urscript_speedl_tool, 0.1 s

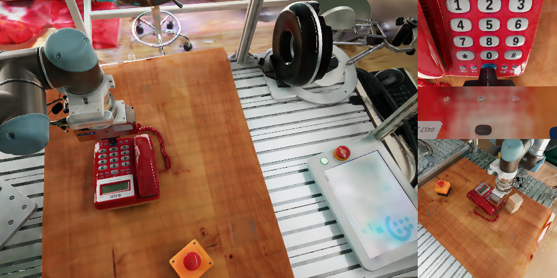R -205 773 374, 0 100 0, -98 0 -20, 0. Camera 817, 7 89 45, 100 -8 0

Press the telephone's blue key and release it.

speedl(in_tool([0.000, 0.000, 0.006, 0.00, 0.00, 0.00]), a=5)
rq_move(255)
